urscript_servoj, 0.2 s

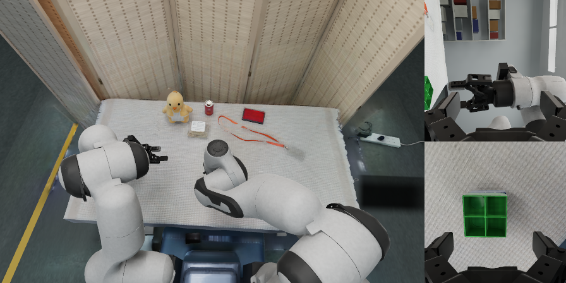R joints 35 -3 2 -146 0 145 46, 367 22 155, 3 2 -100, -81 -58 -4, 85. L joints 2 34 34 -123 -75 53 25, 443 249 238, 5 -98 17, -1 17 98, 85. Camera 3 10 1147, 49 3 -87, 7 -100 1
servoj([0.6120, -0.0583, 0.0301, -2.5546, 0.0062, 2.5299, 0.8002]) # right
rq_move(1) # right
servoj([0.0301, 0.6018, 0.5908, -2.1514, -1.3128, 0.9290, 0.4352]) # left
rq_move(1) # left

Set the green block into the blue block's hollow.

servoj([0.6089, -0.0502, 0.0317, -2.5447, 0.0151, 2.5219, 0.7960]) # right
rq_move(0) # right
rq_move(0) # left
